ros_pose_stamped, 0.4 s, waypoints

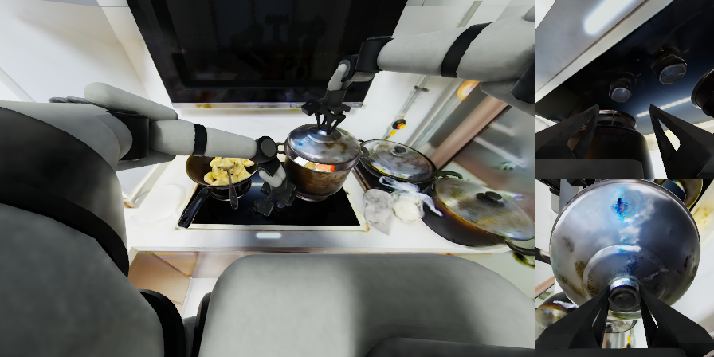R 581 -150 294, -1 1 -100, 91 42 -1, 42. L 423 16 86, 18 -10 -98, 52 85 1, 78. Base. Camera 64 61 561, 70 0 -71, 0 -100 0
right_pose: {position: {x: 0.5810, y: -0.1497, z: 0.2938}, orientation: {x: -0.540, y: -0.842, z: 0.001, w: 0.008}}
right_gripper: {position: 0.0422}
left_pose: {position: {x: 0.4226, y: 0.0158, z: 0.0859}, orientation: {x: 0.272, y: 0.957, z: -0.021, w: 0.101}}
left_gripper: {position: 0.0778}
base: {forward: 0.0000, left: 0.0000, turn_left: 0.000}

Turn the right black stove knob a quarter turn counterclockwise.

right_pose: {position: {x: 0.5820, y: -0.1485, z: 0.2934}, orientation: {x: -0.539, y: -0.842, z: -0.002, w: 0.006}}
right_gripper: {position: 0.0000}
left_pose: {position: {x: 0.4220, y: 0.0146, z: 0.0861}, orientation: {x: 0.272, y: 0.957, z: -0.024, w: 0.100}}
left_gripper: {position: 0.0782}
base: {forward: 0.0000, left: 0.0000, turn_left: 0.001}
